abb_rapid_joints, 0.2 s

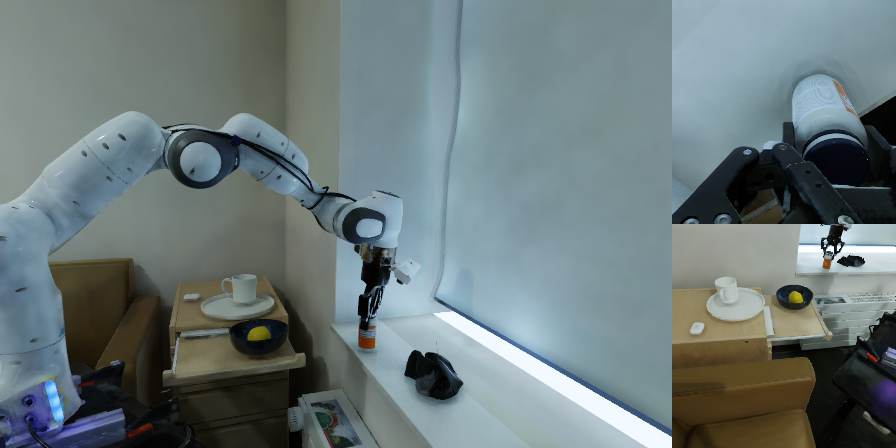R joints -36 50 13 -77 -5 121 -129, 653 -292 144, -3 14 -99, -97 -23 0, 50. Camera -217 -859 547, 78 61 -13, 61 -79 -1
MoveAbsJ [-35.9,49.6,13.4,-76.6,-5.1,120.6,-129.1], vmax, fine, tool0;
g_MoveTo 49.5;

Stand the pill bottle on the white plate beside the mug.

MoveAbsJ [-35.9,49.1,13.5,-76.0,-5.1,119.4,-129.2], vmax, fine, tool0;
g_MoveTo 8.9;
